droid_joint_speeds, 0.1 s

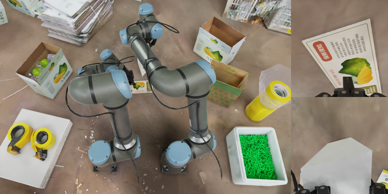R joints -65 -119 -71 -81 91 13, 677 -26 218, 0 0 -100, 21 -98 0, 48. L joints -77 -111 -113 -63 63 -58, 508 56 49, -12 -48 -87, 97 -26 0, 1. Camera -231 -43 1269, 46 1 -89, 1 -100 -1

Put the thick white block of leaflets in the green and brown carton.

[-0.42, 0.30, 0.07, -0.39, -0.01, -0.42, 0.90, 0.00, 0.00, 0.00, 0.00, 0.00, 0.00, 1.00]
